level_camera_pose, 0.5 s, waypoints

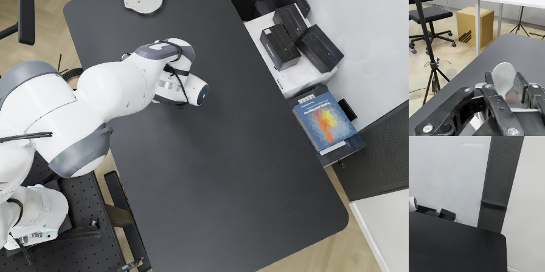R -261 953 589, -79 30 54, 57 0 82, 30. Camera 1103, 1 95 31, 100 -1 0
R435738397421530554557500582030

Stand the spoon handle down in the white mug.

R435739398422530554557500582000
